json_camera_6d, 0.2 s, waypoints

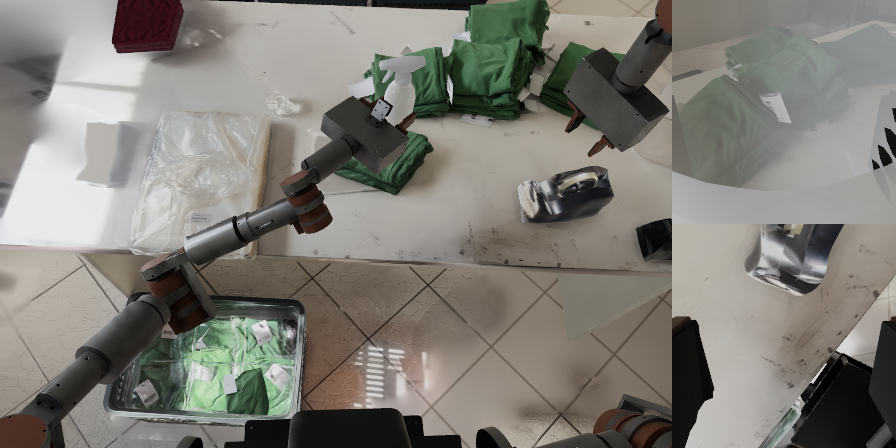R 445 -156 920, 1 42 91, 50 79 -37, 52. L 122 -225 1020, 67 -54 51, 73 62 -29, 57. Camera 1033, 1 -44 -90
{"right": {"position": [0.445, -0.156, 0.920], "rotation": [0.868, -0.457, 0.196, 0.497, 0.785, -0.370], "gripper": 0.052}, "left": {"position": [0.122, -0.225, 1.020], "rotation": [0.158, -0.563, -0.811, 0.727, 0.622, -0.290], "gripper": 0.057}}

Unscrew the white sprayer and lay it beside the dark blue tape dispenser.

{"right": {"position": [0.442, -0.158, 0.917], "rotation": [0.947, -0.289, 0.140, 0.321, 0.854, -0.410], "gripper": 0.052}, "left": {"position": [0.176, -0.196, 1.008], "rotation": [0.164, -0.558, -0.813, 0.697, 0.649, -0.305], "gripper": 0.017}}
